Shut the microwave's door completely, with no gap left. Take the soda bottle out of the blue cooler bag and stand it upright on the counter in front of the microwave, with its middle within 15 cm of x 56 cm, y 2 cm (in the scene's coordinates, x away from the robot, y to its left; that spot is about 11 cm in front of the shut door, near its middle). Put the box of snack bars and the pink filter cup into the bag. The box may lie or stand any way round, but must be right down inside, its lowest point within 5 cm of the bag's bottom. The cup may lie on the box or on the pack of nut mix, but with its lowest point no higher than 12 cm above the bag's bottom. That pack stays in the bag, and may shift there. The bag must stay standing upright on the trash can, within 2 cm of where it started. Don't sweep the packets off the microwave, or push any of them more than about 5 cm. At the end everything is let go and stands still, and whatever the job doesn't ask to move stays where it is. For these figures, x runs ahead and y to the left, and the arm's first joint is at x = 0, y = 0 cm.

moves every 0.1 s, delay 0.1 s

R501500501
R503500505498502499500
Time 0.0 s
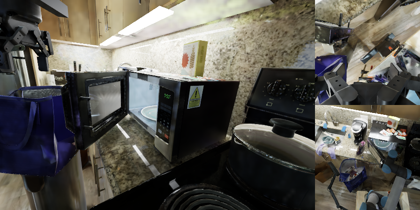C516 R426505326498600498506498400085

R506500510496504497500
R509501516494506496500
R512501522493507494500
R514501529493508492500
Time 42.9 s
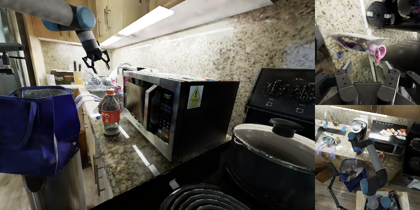C516 R426506439539591512587459529060

R507499503
R501502501
R501502501
R500502501
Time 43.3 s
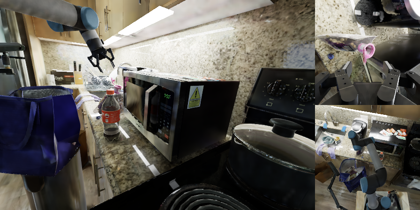C516 R431505440542590512586456525060

R500502501
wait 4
R506514503
R517540507
R521551508
R513535504
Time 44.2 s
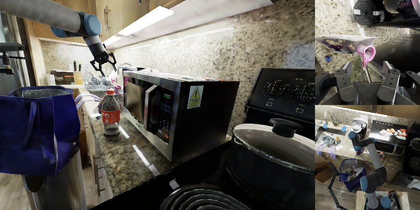C516 R436516442542590512586456524060

R504512500
R500502499
hold
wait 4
R500500499500499500460
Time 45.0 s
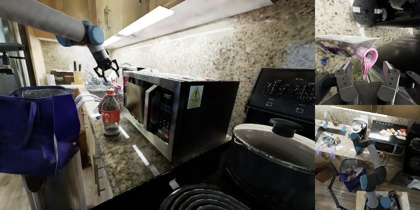C516 R436519442542590512586456525060

R500500499500499500460
R500499500500500500460
R500498500500501500460
R500499500500500500470
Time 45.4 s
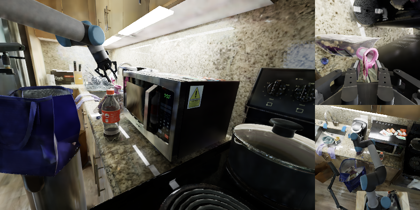C516 R436519442542590512586456525024

R500499500500500500482
R500499501500500500484
R500499500500500500484
R499494500500500500484
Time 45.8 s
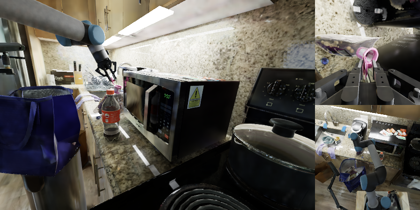C516 R436519442542590512586456525016

R498488499
R498483499
R498482499
R498481499
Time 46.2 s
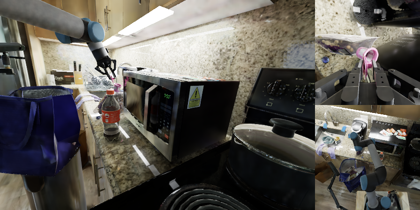C516 R436515442542590512587457525016

R498485499
R499490500
R499495500
R499496500
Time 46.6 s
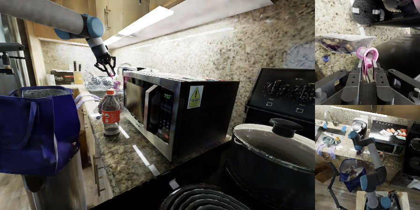C516 R436512442542590512587457525016

R499498500
R499498500
R499498500
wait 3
R494498498499497501490
R476495490497491503490
R451491479494482507490
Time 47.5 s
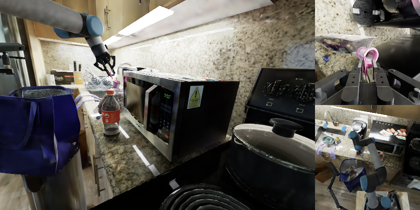C516 R433510441540591512586458529016

R426489466492474511490
R409488454491467514490
R398488442491463515490
R394489434491461516490
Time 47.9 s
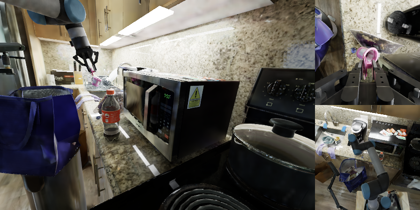C516 R407506428524596514577473558016

R397492429493462516490
R406495429494465515490
R420497435497470513490
R438499448498476510490
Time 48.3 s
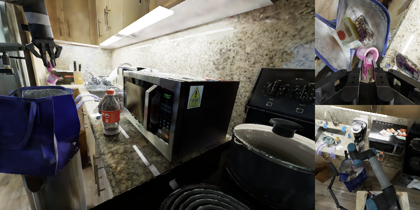C516 R371503402499599511545491589016

R462501466499485507490
R483502485499493503490
R496502496
R499502500
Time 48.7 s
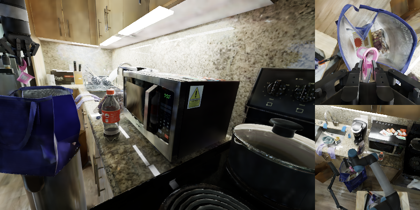C516 R358502391489599509529495596016

R500502500
R500502500
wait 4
R501507504
R503523514499500500490
R504546528498499499490
R504570539497499498490
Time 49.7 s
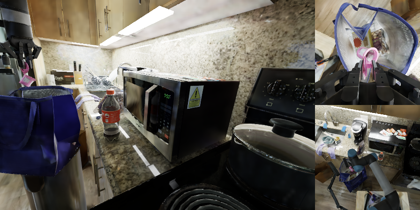C516 R359510395489599507529496596016

R503589543497499498490
R501602540497499497490
R498609533497498497490
R495609524497498497490
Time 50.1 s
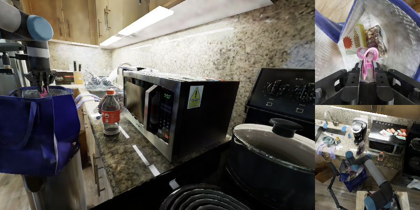C516 R360540409492600504527499596016

R493603515497499497490
R492589507497499497490
R493570501498499498490
R495544499
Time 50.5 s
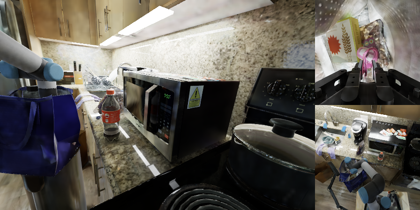C516 R357579414496600499525502597016

R498519499
R499504500
hold
hold
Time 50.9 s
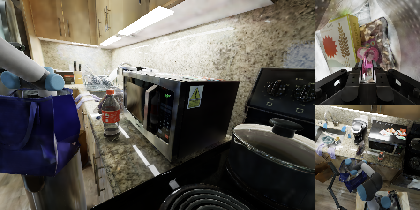C516 R356584413496600499525502597016

hold
R500502501
R500503501
R500504500
R500503500
R500503500
R500503500
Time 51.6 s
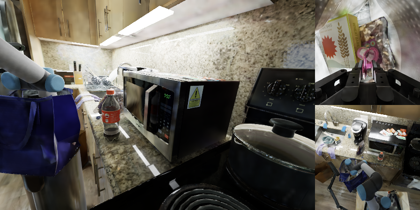C516 R356585413496600499525502597016

R500503500
R500504500
R500504500
R500504500
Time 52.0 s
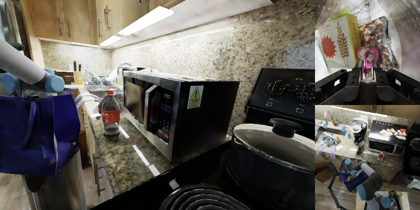C516 R356586413496600500525501597016

R500503500
R500503500
R500503500
R500503500
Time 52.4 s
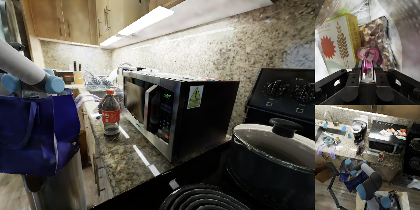C516 R356586413496600500525501597016

R500502500
hold
hold
hold
R500501500499500500532
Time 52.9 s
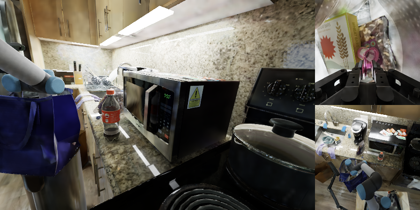C516 R356587413496600500525501597016

R500500500500500500532
R500500501500500500532
R500499501500500499522
R500499501500500500511
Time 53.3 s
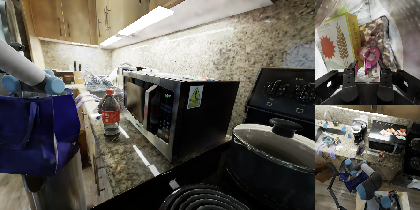C516 R356587413496600499525502597042

hold
hold
hold
hold
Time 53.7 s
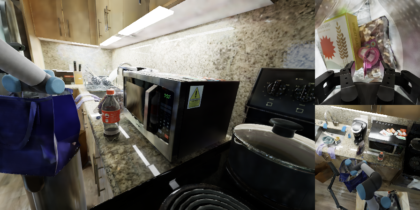C516 R356587413496600499525502597048

R501492501
R503474502
R505448502501501501500
R507422500503502502500
R508401494504502503500
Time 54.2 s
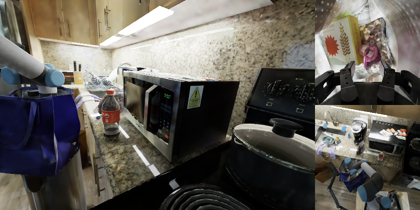C516 R357576414495600499525502597048

R507388485504501503500
R505383474503501503500
R502386465504502503500
R499395458504502502500
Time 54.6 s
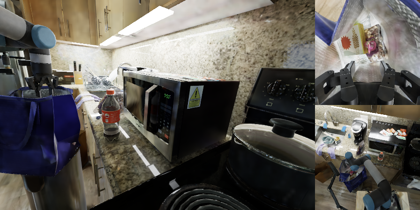C516 R359536407492600503527499596048

R497410457504501502500
R496431462
R497457475
R498481489
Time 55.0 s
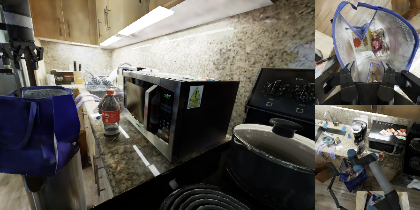C516 R358504391489599507528496596048

R500495498
hold
hold
hold
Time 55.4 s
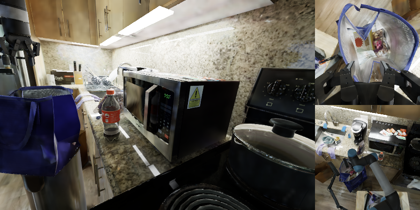C516 R358503391489599507528496596048

hold
hold
hold
hold
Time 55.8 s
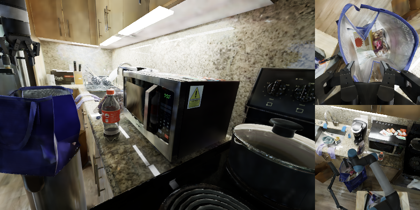C516 R358503391489599507528496596048

hold
hold
hold
hold
